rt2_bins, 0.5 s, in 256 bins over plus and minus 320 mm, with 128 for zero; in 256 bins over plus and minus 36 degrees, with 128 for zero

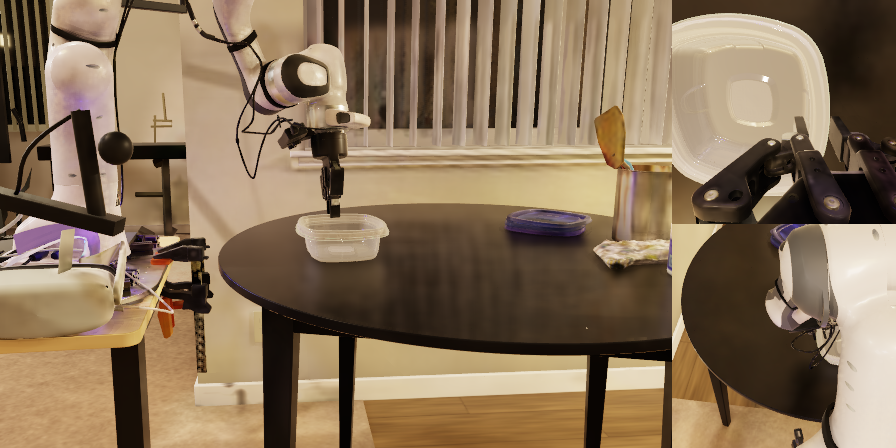R 473 54 70, 2 -24 -97, -5 97 -24, 25. Camera 285 -1212 308, 15 97 -20, 99 -15 0

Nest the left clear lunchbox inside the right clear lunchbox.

0 128 131 141 128 128 128 1
